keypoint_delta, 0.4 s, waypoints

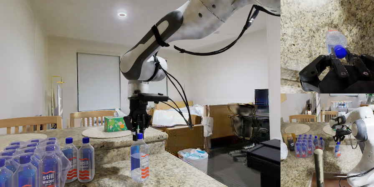R -11 169 639, 0 100 -4, -75 -3 -66, 29. Camera 360, 0 -1 100, 100 2 0

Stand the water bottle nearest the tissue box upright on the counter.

R504505459481499489524502528
